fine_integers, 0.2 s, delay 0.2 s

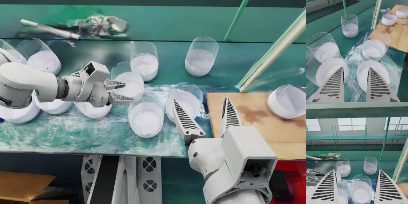R 122 -343 413, 94 -2 -35, -2 -100 -2, 119. L 270 -126 226, 36 -58 -73, -86 -51 -2, 71. Base. Camera -47 -223 747, 46 -1 -89, -3 -100 -1
12185,-34261,41342,-25831,471,-17867,11874,27024,-12597,22603,22819,-13163,9156,7142,0,0,0

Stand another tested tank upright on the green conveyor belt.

12178,-34263,41339,-25823,467,-17879,11874,26568,-13762,22575,22764,-13223,9007,7188,-3,-8,-1
